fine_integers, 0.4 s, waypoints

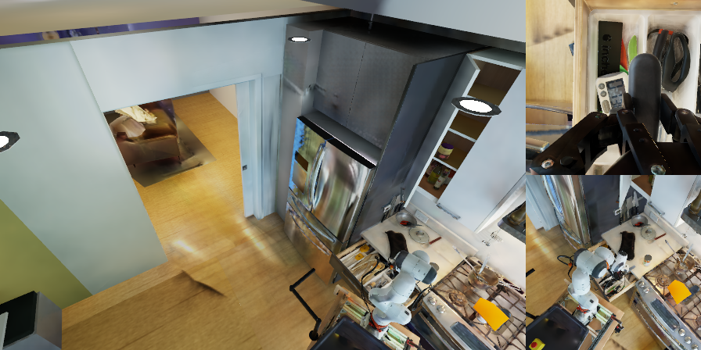R 351 -43 47, -29 0 -96, 31 95 -9, 30. Camera -1034 161 2027, 58 49 -65, 65 -76 0
35111,-4322,4750,-4698,-28091,660,3002

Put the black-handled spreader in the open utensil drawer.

30444,2750,2335,-4979,-28287,521,0
